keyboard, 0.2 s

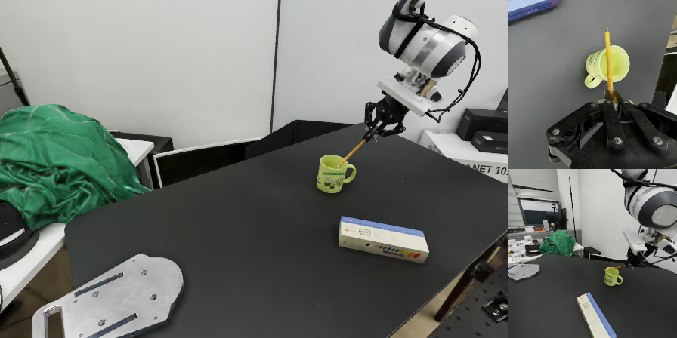R 351 400 772, -40 91 9, -69 -37 62, 7. Camera 588, 1 56 83, 100 -2 0

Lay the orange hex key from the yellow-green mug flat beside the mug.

> d11 f33 s27 k12 e10 j1 x7
